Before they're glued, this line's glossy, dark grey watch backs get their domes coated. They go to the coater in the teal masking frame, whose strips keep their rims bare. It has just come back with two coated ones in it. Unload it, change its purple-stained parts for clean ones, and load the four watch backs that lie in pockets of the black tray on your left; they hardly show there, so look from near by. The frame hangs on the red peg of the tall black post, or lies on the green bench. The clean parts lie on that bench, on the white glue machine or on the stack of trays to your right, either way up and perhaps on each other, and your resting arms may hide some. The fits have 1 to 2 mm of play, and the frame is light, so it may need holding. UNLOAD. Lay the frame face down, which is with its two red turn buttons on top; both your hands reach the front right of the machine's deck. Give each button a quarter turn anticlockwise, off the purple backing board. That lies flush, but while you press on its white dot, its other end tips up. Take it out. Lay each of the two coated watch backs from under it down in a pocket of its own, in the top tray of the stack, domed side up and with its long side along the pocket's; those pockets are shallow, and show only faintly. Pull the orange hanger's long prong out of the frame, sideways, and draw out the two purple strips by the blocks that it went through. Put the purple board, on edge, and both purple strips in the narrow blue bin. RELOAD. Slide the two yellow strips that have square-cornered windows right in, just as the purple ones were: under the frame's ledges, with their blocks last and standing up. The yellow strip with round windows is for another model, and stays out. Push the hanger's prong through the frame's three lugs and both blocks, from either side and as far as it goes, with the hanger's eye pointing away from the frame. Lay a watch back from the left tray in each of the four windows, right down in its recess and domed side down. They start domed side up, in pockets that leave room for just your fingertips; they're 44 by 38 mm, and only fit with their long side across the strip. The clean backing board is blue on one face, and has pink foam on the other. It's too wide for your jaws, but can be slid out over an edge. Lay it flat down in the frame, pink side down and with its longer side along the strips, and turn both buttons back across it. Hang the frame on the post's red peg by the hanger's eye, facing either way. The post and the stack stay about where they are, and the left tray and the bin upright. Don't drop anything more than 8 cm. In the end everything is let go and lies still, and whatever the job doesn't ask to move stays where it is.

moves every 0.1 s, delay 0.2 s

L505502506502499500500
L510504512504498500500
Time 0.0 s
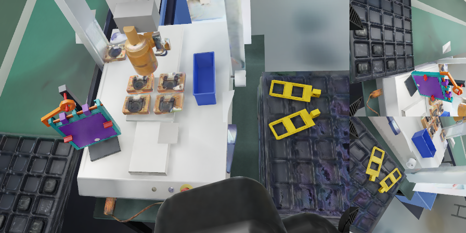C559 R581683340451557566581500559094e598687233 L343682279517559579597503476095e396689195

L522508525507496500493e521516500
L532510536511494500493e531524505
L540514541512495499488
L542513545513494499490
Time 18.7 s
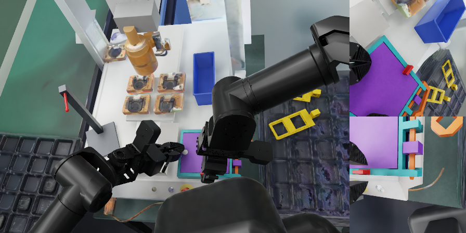C559 R476726327473596501491499400025e558625335 L461728349557569544563498422000e378680255

L499504499
R500493501500501500500 L499505499
R500485500500502500500 L499504499
R500482509501512501500 L499504499
R501485516501521500500 L499504499
R503493524501530500500 L499504499
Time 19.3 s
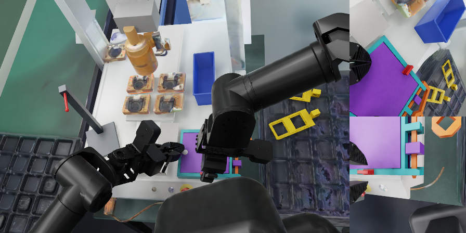C559 R476724327473596501490498401025e558624335 L461728349557569544563498422000e378680255

R504499529501536500500 L499504499
R507503528500537499500 L499504499
R506503527500536499500e510521501 L499504499
R506503527501537499500e509524501 L499504499
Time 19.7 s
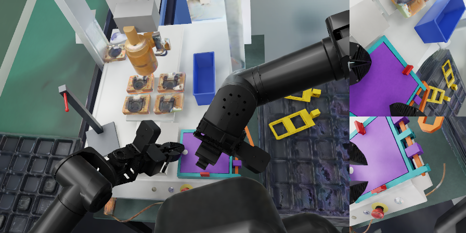C559 R477720338477596515444500417025e563625334 L461728349557569544563498422000e378680255

R504503525500537500500 L499504499
R504502524500536500500 L499504499
R505502525500536500500 L499504499
R504502522500533500500 L499504499
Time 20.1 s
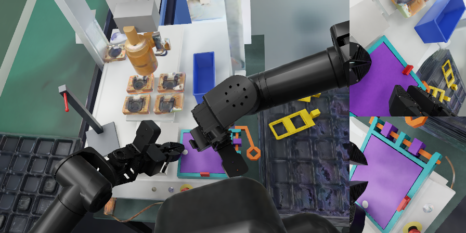C559 R480721350490596526408501460025e565632334 L461728349557569544563498422000e378680255

R503502519500529500500e492520502 L499504499
R501501512500519500500e494517501 L499504499
R500502507499512500500 L499504499
R500500504500506500500 L499504499
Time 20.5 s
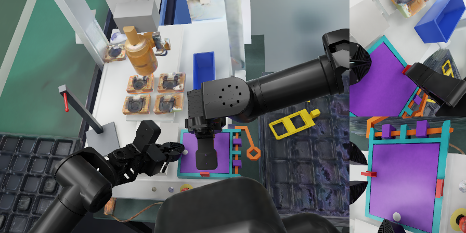C559 R482721358502596529400502502025e563637335 L461728349557569544563498422000e378680255

L499504499
L499504499
L499504499
L499504499
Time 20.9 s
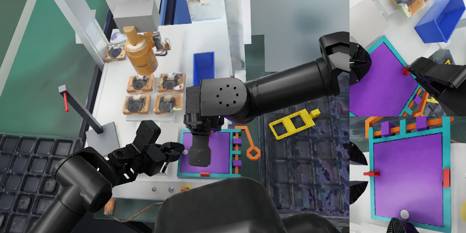C559 R481721360505596528401501513025e562640335 L461728349557569544563498422000e378680255

L499504499
L499504499
L499504499
R500506500 L499504499
R499512500500501499500 L499504499
R499515499 L499504499
R500514500 L499504499
R501508501500500500475 L499504499
R500503501500500500475 L499504499
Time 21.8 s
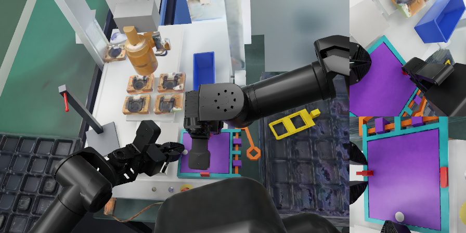C559 R481725360506596528401502513025e560641335 L461728349557569544563498422000e378680255

R499500501500500500483 L499504499
R500500501500501500495 L499505499
R500500501500501500495 L499505499
R500500501500500500495 L499504499
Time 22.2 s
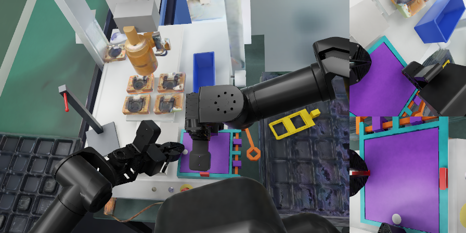C559 R481727360506596528401502513006e560642335 L461728349557569544563498422000e378680255

R500500501500495500495 L499504499
R500500501500491500495 L499504499
R501500501500480500495 L499504499
R502500501500470501495 L499504499
R502500502499464501495e512492498 L499504499
R502500502499460501495e506493499 L499504499
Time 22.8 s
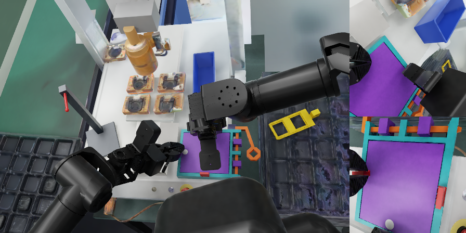C559 R482727360500596528401503490006e562640335 L461728349557569544563498422000e378680255

R501500503499459501495 L499504499
R501500503499459501495 L499504499
R500500503499459500495 L499504499
R500500503499460500495 L499504499
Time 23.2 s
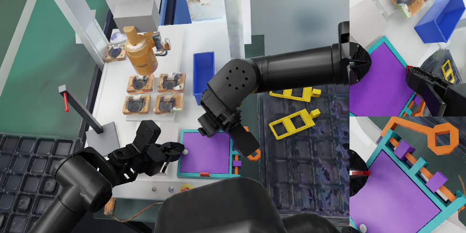C559 R483727360483596521425501434006e565635335 L461728349557569544563498422000e378680255

R499500503500464500495e495503501 L499504499
R498500502500467501495e499503500 L499504499
R498500501500478501495 L499504499
R498500500501487501495 L499504499
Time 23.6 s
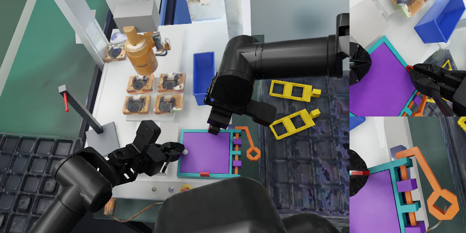C559 R483727361474596506474499404006e562633335 L461728349557569544563498422000e378680255

R498500500501493500521 L499504499
R498500500500498500521 L499504499
R498500500500499500517 L499504499
R500500501500500500507 L499504499
